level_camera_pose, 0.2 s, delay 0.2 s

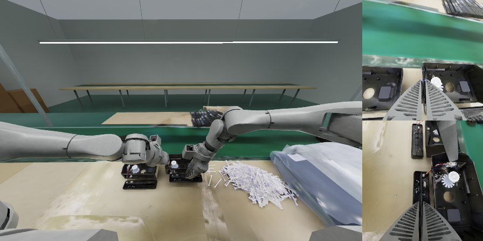R 34 528 365, -37 93 7, -1 -8 100, 5. L -93 503 443, 16 81 56, 98 -17 -2, 6. Base. Camera 595, 0 46 89, 100 0 0
R508632341463593507499492600005 L477626361516581556598483498006 B500500500

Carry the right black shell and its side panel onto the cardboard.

R507635339463593507499492600000 L476628360516581557598482498000
